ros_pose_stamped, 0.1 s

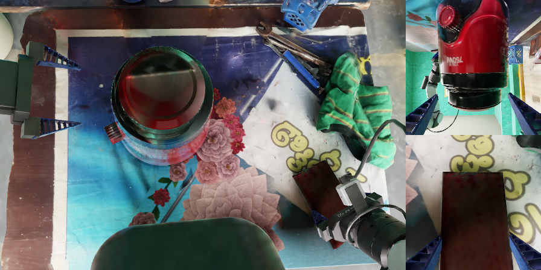R 164 -383 17, 49 21 -85, 39 -92 0, 87. L 397 133 209, -7 -88 -47, 100 -8 0, 103. Camera 148 -13 977, 20 -10 -98, -10 -99 8
right_pose: {position: {x: 0.1642, y: -0.3826, z: 0.0169}, orientation: {x: -0.942, y: -0.190, z: -0.271, w: 0.055}}
right_gripper: {position: 0.0870}
left_pose: {position: {x: 0.3973, y: 0.1328, z: 0.2085}, orientation: {x: 0.629, y: 0.583, z: -0.377, w: 0.350}}
left_gripper: {position: 0.1034}

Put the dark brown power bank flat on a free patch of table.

right_pose: {position: {x: 0.1614, y: -0.3837, z: 0.0157}, orientation: {x: -0.943, y: -0.188, z: -0.267, w: 0.054}}
right_gripper: {position: 0.0721}
left_pose: {position: {x: 0.3974, y: 0.1330, z: 0.2086}, orientation: {x: 0.629, y: 0.583, z: -0.376, w: 0.350}}
